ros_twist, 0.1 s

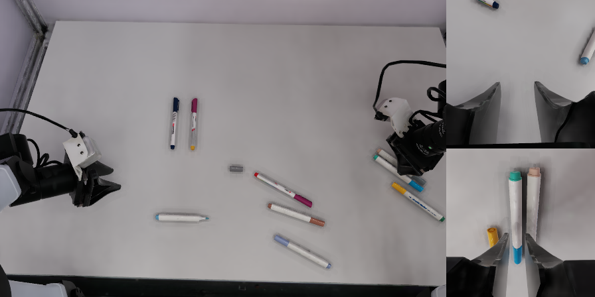R 330 -345 42, 21 24 -95, 75 -66 0, 15. L 274 283 66, 45 -77 -45, -86 -51 2, 33. Camera -21 40 780, 46 1 -89, 3 -100 0

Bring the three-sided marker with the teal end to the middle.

right_twist: {linear: {x: -0.006, y: 0.001, z: -0.005}, angular: {x: 0.00, y: 0.00, z: 0.00}}
right_gripper: {position: 0.016}
left_twist: {linear: {x: 0.000, y: 0.000, z: 0.000}, angular: {x: 0.00, y: 0.00, z: 0.00}}
left_gripper: {position: 0.033}
